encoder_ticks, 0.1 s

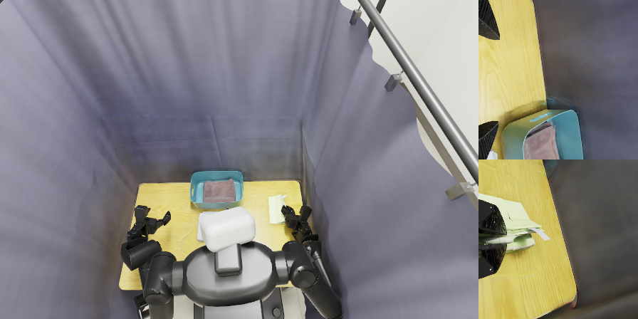R joints 36 -30 -9 -119 -53 19 -7, 384 -323 54, 83 12 -55, -8 -94 -33, 9. L joints 20 11 28 -153 -14 75 -54, 374 344 217, 77 -20 -61, -26 -97 -1, 92. Camera -120 -32 1437, 52 -4 -85, -9 -100 -2
2462,1703,1947,697,1441,2265,1972,9,2277,2173,2370,304,1885,2896,1429,92

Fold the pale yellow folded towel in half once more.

2461,1705,1947,720,1435,2259,1991,0,2277,2173,2370,304,1885,2896,1429,92
